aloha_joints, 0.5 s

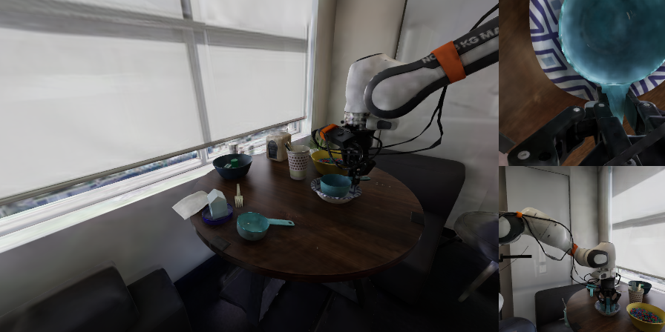R joints -14 3 9 -119 -4 121 126, 549 -55 55, -2 -5 -100, 79 -61 1, 21. Camera 372 559 354, 68 -62 -38, -69 -72 -7
[-0.239, 0.046, 0.160, -2.075, -0.070, 2.110, 2.192, 0.24]

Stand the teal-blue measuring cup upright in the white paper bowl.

[-0.237, 0.047, 0.160, -2.075, -0.079, 2.112, 2.195, 0.59]
